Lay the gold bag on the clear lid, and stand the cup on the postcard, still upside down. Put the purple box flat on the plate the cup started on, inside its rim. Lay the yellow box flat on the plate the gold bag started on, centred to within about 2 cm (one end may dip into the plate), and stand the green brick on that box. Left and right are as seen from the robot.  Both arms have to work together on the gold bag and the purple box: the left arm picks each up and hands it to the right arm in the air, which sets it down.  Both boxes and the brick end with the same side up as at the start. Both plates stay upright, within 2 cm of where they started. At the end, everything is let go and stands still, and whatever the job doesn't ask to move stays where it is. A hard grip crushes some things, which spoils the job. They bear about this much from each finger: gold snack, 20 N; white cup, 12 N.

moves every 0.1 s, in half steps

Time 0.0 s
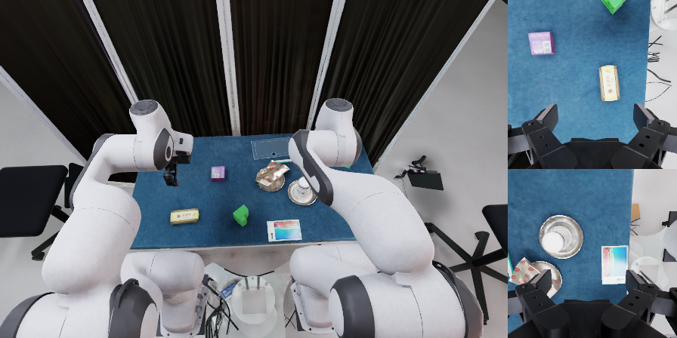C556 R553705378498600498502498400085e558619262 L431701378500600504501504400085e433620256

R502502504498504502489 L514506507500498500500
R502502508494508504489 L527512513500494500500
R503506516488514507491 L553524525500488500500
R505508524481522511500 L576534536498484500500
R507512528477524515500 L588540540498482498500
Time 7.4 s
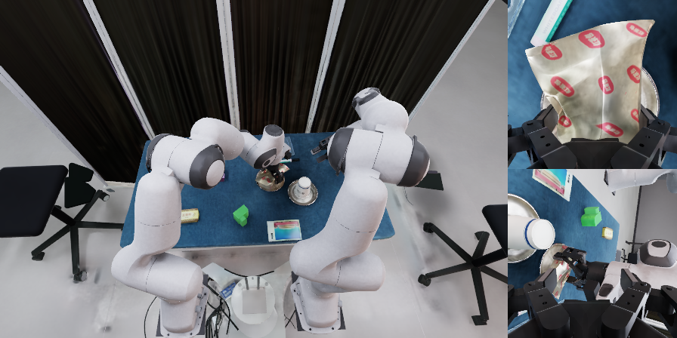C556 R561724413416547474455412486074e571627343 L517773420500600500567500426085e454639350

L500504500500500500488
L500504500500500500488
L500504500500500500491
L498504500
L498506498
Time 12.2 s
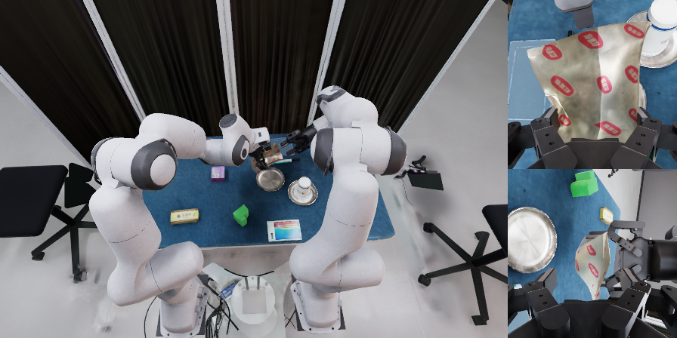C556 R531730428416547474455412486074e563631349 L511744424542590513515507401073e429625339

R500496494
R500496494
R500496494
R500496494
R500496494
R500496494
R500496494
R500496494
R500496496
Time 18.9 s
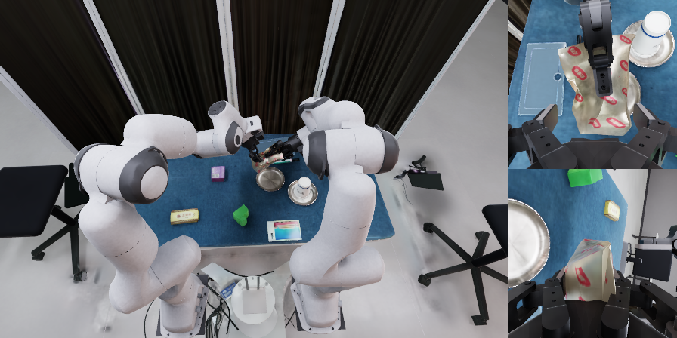C556 R515740424416550478452414486044e558630348 L503730425543589512516505401085e427619328

R509512560498504504500 L409516478500506508500
R511514575496508504500 L409534482498506506500
R512516591496510506500 L407546484498508506500
R505512572494506506500 L431540485498506504500
R505516574494506506500 L430544489498506502500
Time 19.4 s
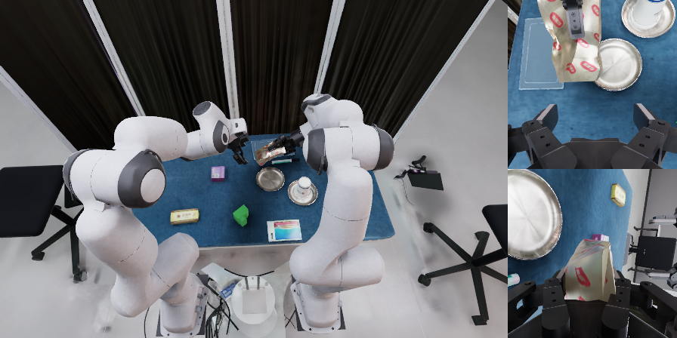C556 R519743436415550483451414487044e559636355 L487733424540591510514505401085e426618324

R504520578494506506500 L428548491498508502500
R506522588494508508500 L418556492498508502500
R503516572494506508500 L434548491498508502500
R503520574492506508500 L434554493498508502500
R502524576492506508500 L432558493498510502500
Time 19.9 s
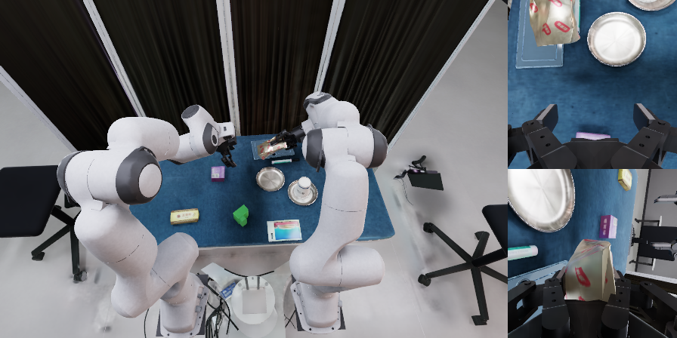C556 R522749448414550487451413490044e561644362 L475739424537592508513504401085e423618325

R504528586494508510500 L424566494496510502500
R501520570494506510500 L440556493498510500500
R499526562494504510500 L442562495496510498500
R497532558494504508500 L442566495496510498500
R497536560494504508500 L434572497498510500500
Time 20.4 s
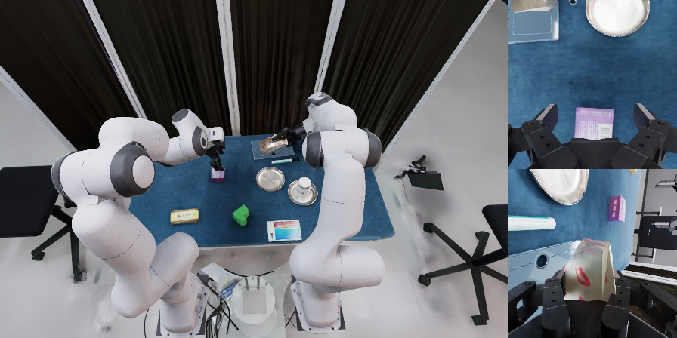C556 R524755458413549490452413492044e563654368 L463746424535593506511502401085e418621328

R494526548494502508500 L450560498498510498500
R492524538494502508500 L456558500498510498500
R491518526494500508500 L464554504500510498500
R489512520496500508500 L468550506500508498500
R489508516496500506500 L472548507500508498500
